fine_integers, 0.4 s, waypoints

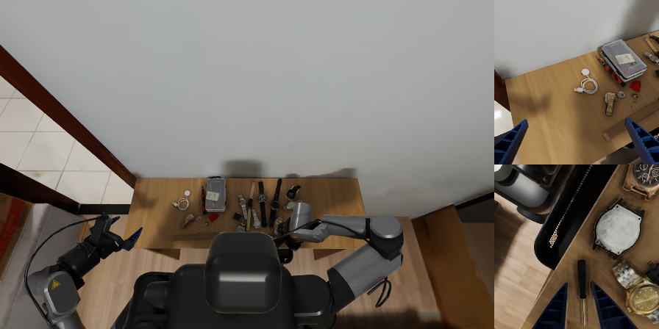R 222 -212 35, -7 7 -99, 82 57 -2, 24. L 239 402 256, 74 -34 -58, -39 -92 4, 101. Camera 42 -38 1143, 45 0 -89, 0 -100 0
22159,-21232,3455,-14184,-26927,-452,2351,23878,40177,25614,25665,-4971,13054,10100

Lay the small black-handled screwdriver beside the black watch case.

23838,-25354,8200,-13928,-26350,-1124,2376,23878,40177,25614,25665,-4971,13054,10100
